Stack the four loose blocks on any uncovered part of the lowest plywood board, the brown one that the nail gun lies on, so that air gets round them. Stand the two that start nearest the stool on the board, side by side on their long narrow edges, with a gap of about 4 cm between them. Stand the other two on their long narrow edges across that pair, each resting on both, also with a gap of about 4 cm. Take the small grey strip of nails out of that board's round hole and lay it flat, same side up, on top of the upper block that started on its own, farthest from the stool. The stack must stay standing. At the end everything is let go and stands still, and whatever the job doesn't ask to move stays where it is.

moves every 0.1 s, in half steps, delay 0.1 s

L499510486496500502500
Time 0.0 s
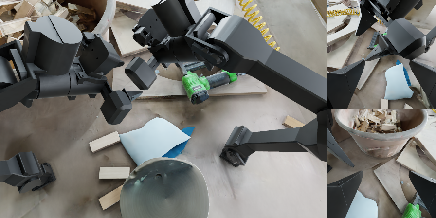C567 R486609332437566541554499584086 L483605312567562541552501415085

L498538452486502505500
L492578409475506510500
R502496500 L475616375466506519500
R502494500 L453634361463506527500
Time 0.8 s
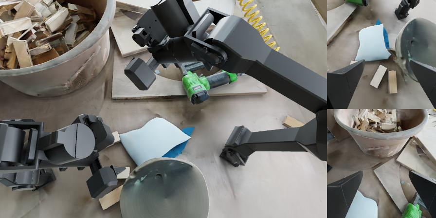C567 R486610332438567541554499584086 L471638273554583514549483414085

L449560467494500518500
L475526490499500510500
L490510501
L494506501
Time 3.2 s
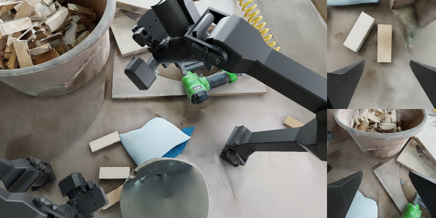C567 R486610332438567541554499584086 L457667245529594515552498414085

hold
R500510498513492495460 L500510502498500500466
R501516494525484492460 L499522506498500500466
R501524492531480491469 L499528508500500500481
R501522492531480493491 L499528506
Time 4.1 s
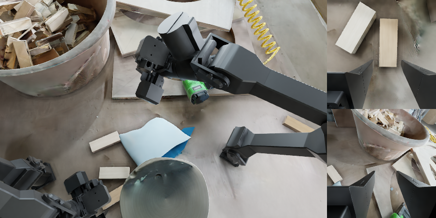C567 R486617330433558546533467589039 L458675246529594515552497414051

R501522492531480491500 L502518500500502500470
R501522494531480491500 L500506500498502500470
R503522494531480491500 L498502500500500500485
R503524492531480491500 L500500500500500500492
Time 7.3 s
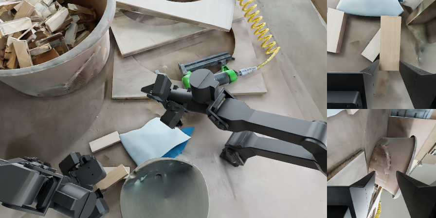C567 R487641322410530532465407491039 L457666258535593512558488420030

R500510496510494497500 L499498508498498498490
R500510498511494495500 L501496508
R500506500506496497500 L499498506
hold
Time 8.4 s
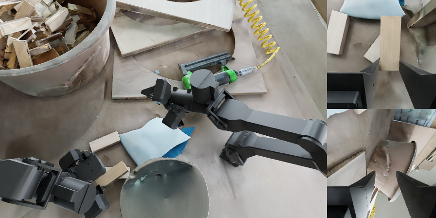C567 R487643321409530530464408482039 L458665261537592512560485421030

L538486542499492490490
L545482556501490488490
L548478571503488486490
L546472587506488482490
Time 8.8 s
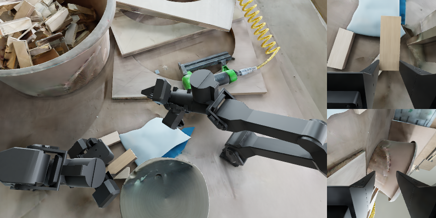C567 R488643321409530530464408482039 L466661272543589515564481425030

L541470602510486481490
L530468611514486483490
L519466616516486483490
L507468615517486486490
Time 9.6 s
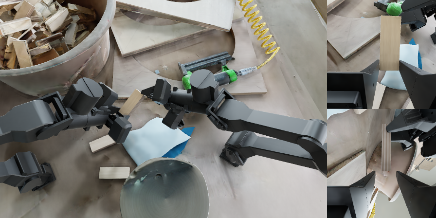C567 R487643321409530530464408482039 L472650311554575538572482433030

L496496518
hold
hold
hold
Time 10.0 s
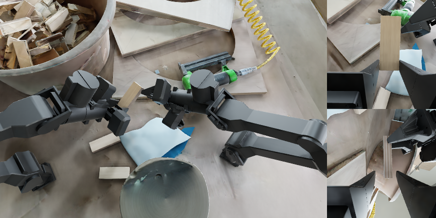C567 R487643321409530530464408482039 L471649314555573541573483433030

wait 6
R492502503
R483500506502500500500
R479500508
R479500508
R477502508
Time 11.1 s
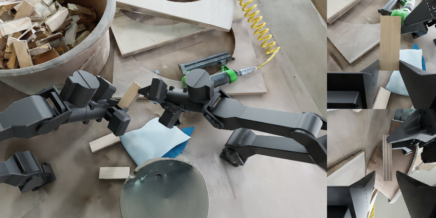C567 R484644322409530530464409482039 L471649314555573541573483433030

R477504508
R479506508
R479504508
R487502505502500498469
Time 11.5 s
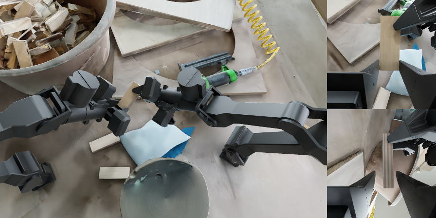C567 R480645323409530529464409482039 L471649314555573541573483433030

R494500501502500500469
R498500500500500500483
R500500502500500500494
R498498500500498500494
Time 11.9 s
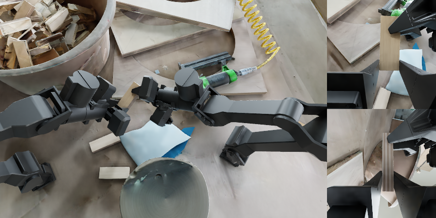C567 R479645324409530530463409481014 L471649314555573541573483434030

R500500500500500500494
L500500500500500500524
L500498500500500500524
L492490495500500500514
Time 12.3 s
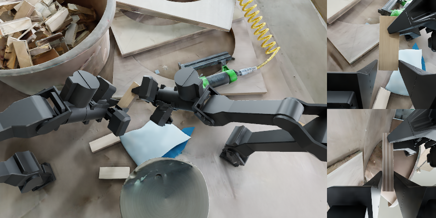C567 R479645324410530530463409481014 L471649314555573541573483433047

L487484491500500500495
R501504506490506499490 L485480489
R505508514480514498490 L483482488
R504510518476518498490 L483480486
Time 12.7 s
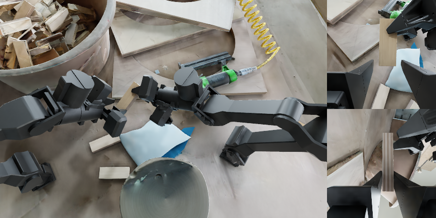C567 R479646324410532530462408486014 L469646313555573541573483433051

R504510518478518498490 L483484484500502502500
R504510518478516498490 L486492481500506504500
R505510516476518498490 L486498477500510504500
R504510518476518498490 L490504473500512504500
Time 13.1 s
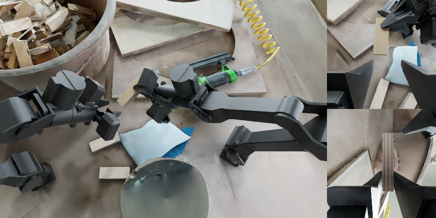C567 R480648328416540536460409508014 L465643309555574539570484431051

R505512516478518498490 L492510473501514506500
R504512518478518498490 L494514475501514506500
R505510516476518498490 L494516475501514506500
R504508518476518500490 L494516473499514506500
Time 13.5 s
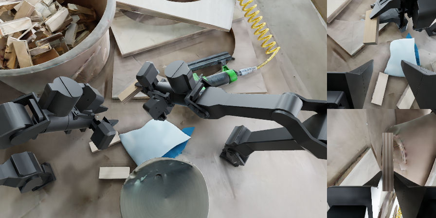C567 R481650332422548540460412527014 L464645303556576534564487424051

R505512516478516498490 L494516475499514506500
R504512518478516498490 L494516475501514506500
R505512516476518498490 L494514475501514506500
R505510516476518498490 L494516475501514506500
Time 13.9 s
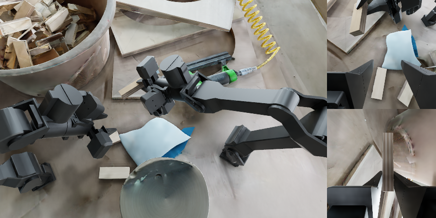C567 R482652335427554541463418543014 L464648299556577529557489419051

R505512516478518498490 L494516475499514506500
R504510518478518498490 L496516476499514506500
R504510518478518498490 L496516476501514506500
R505510516476518498490 L494516475501514506500
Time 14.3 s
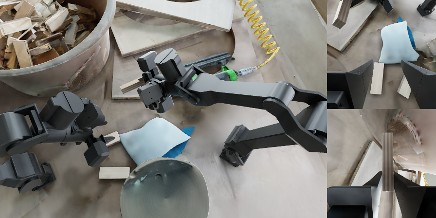C567 R483654338433562541468426560014 L463651294556579524550491414051

R506512517476518498490 L494516475501514506500
R504510518478518498490 L494516475499514506500
R505512516478518498490 L494516475501514506500
R505510516478518498490 L494516475501514506500
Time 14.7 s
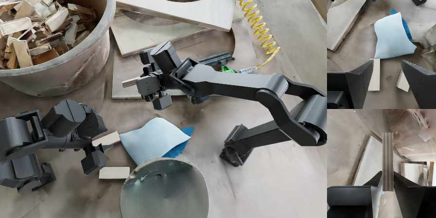C567 R484657342440570538477439576014 L462654288555582519540494409051

R505510516476518498490 L494516475501514506500
R505510516476516498490 L494516475499514506500
R505512516476516498490 L494516475499514506500
R505512514478518498490 L494516475501514506500
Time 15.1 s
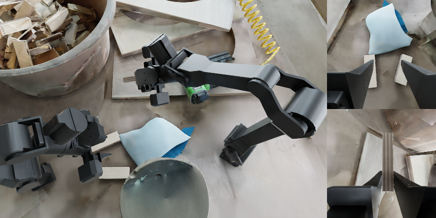C567 R485659345445576534484451586014 L461657284553583514532496405051

R505512516478518498490 L494516475501514506500
R505510516478518500490 L494516475501514506500
R505510516478516500490 L494516477501512506500
R501506508486510499490 L497510486500508504500
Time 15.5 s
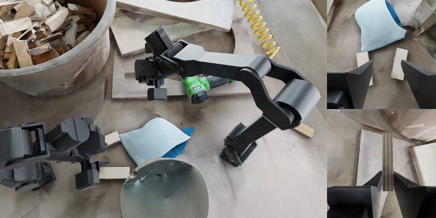C567 R486661348450582528495465593014 L460660279551585509522497403051

R501506508488510499490 L497510488500508504500
R503506510486512499490 L495512486500510504500
R505506513486512499490 L495512484500508504500
R503506510486510499490 L495510486500508504500
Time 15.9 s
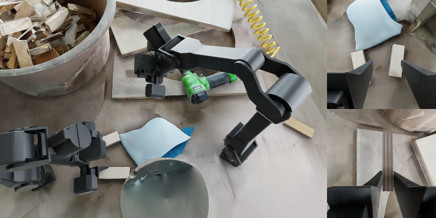C567 R486662350453585524503474597014 L460661276550586506516498401051

R501506508486510499490 L495510487502508504500
R501504508488510499490 L495510487502508504500
R501504508490508499490 L497508490502506504500
R501504506490506499490 L497508490500506504500
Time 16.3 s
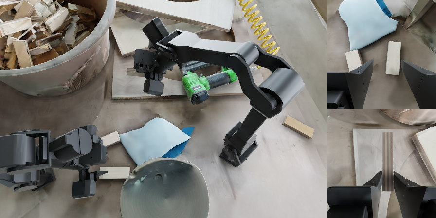C567 R487663352456587519509483598014 L459663273548588504510499401051

R501504506492506499490 L497508490
R501504506492506499490 L497506492500504502500
R501504506492506499490 L497506494500504502500
R503504506492506499490 L499506494500504502500
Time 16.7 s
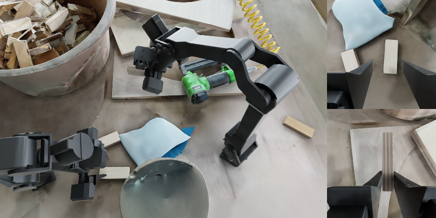C567 R487664352457589516513488598014 L459664271547588502508499400051

R502504504494506499490 L497506492502504502500
R502502504494506499490 L497506492502504504500
R502502504492506499490 L499506494500504502500
R501502506492506499490 L499506494500504502500
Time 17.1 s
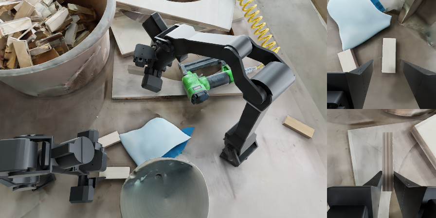C567 R487665353458590513517494598014 L459665270546589502504500400051

R501504506492506499490 L497506492500506502500
R501504506494506499490 L497506492
R502504504492506499490 L497506494500504504500
R502502502494504499490 L496504496
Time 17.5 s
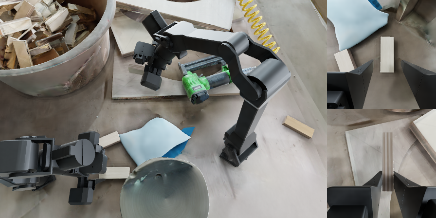C567 R487666355459591510521498598014 L458666268545589500501499400051

hold
hold
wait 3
R500512500 L500510500
R500524500 L498520500
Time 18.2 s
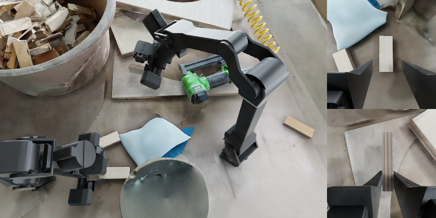C567 R488666355459591510522500597014 L458666268544590500500499400051

R498528500 L498524500502498498500
R498524500 L498524500
R500520500 L500524500
R502516500 L502524502
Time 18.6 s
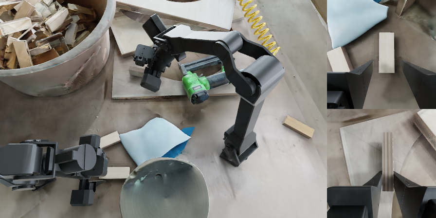C567 R487671355459591510522500598014 L458671268545589501501500400051

R500508500 L502524502
L504524500
R502504498498500500526 L506524499
R502504498498500500526 L506522501
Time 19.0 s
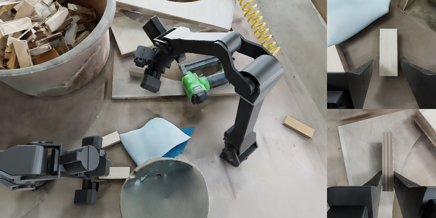C567 R487672355459590510522499598015 L458676268545589501501500400051

R500504500498500500522 L504514500500500500470
L500506500500500500470
R506492499 L498500500500498500484
R510484499 L500500500500498500492
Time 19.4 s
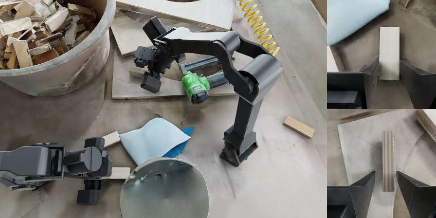C567 R487672355459591509522500597038 L459678268545589501501500400030

R512480497 L500500500500500500492
R510480497 L500500500500500500492
R511480493506496501500 L498488500
R509482489510492501500 L496478502
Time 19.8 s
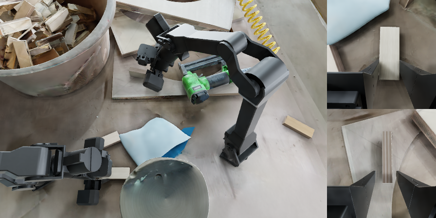C567 R490669354459591509522500597038 L459678268545589501502500400030

R507484485512490501500 L494472501
R508486483514490501500 L496472502
R506488482516490499500 L498472504498498500490
R504488482516488499500 L501472508498496498490
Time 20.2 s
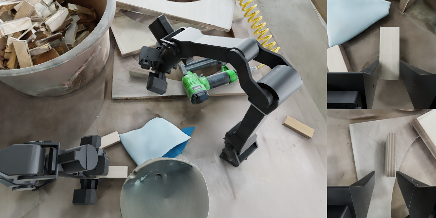C567 R491665351457589515515490598038 L458672269545589501503500400030

R506488482516488501500 L505476513498494496490
R504488480518486502500 L509478515498494496490
R504488480518486502500 L510480519498492496490
R504488480518488502500 L512482519497492494490
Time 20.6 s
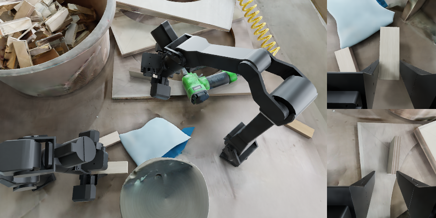C567 R492663347455587521507480598038 L459668271547588502507499400030

R504486482518488502500 L512484521497492494490
R504488482518486500500 L514486519497492494490
R504488480518486500500 L514486521499490494490
R502488480518488502500 L516486522499490494490
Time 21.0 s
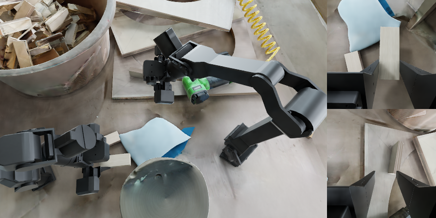C567 R493660343451583528497466594038 L461665276550586504514497401030

R502490480518488502500 L516486522496490496490
R504488480518486502500 L514486521496490496490
R504488480518486500500 L514486521497492494490
R504488480518488500500 L514486521497492494490
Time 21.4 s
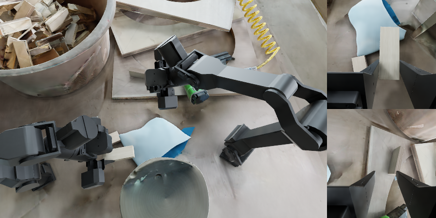C567 R493658339447578533489455588038 L464662281553585506520494402030

R504488480518488502500 L514488521497490494490
R504488482518486502500 L514488521497490494490
R504488482518486502500 L514488521499490494490
R504488480518488500500 L514486521497490494490
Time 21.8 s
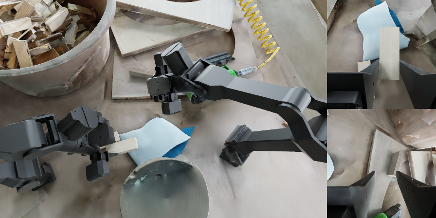C567 R494655336444574538483445582038 L467660285556583508526492404030

R504488480518488500500 L514486521497490494490
R504488480518486502500 L516486524497490494490
R504488480518486502500 L516486520497492494490
R502488480518486502500 L514486521499492494490
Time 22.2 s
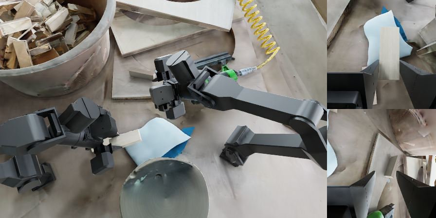C567 R495653332439567542475434571038 L470657290559580510532488406030

R502488480518488502500 L514486521498490496490
R504488482518488500500 L514486521496490496490
R504488482520488500500 L514486521497490494490
R504488480520486502500 L514488523497490494490
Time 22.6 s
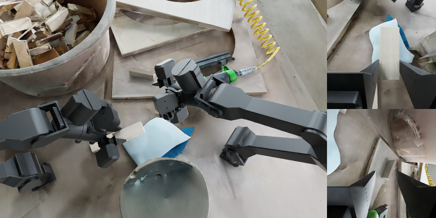C567 R495650328435561544470425559038 L472655294560579513538486409030

R504488478518486502500 L514488521497490494490
R504488480518488500500 L514486521497490494490
R504488480518488500500 L514486521497490494490
R504488482518488502500 L516486522499492494490
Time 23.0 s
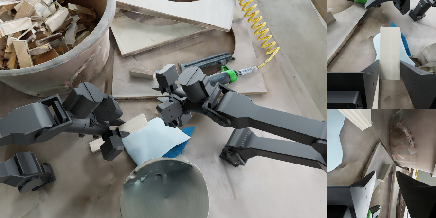C567 R496648324430555546466418546038 L475652298563576516544482412030

R504488482518486502500 L516486522499492494490
R504488480518486502500 L512488521497490494490
R503494486510492499500 L509490513496494496490
R503494488510494501500 L509490511498496496490
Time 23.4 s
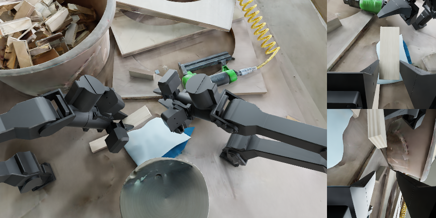C567 R496646321425549545463413533038 L477650303564574518549479415030

R501490488512492501500 L511490513498494496490
R501492488512492501500 L509492513498494496490
R501494488510492499500 L509492513498494498490
R503494488510492499500 L509492513498494498490
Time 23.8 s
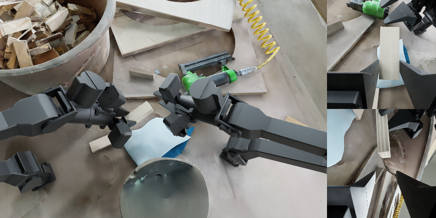C567 R497644319423546545462411526038 L479649304565573519550477417030

R503494490510492501500 L509492513498494496490
R503496492508494501500 L507494511
R501496492506496501500 L505494509498496498490
R501494492506496501500 L505494507
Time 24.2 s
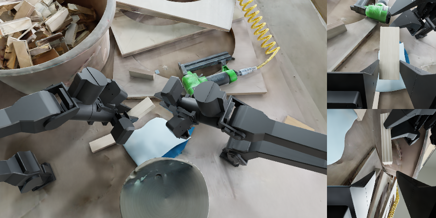C567 R497643317421543544462410519038 L480648307566572521553476419030

R501496492506496499500 L507494507498498498490
R501496492506496501500 L505496507500498498490
R503498494506496501500 L505496507500496498490
R503498494506496501500 L505496507
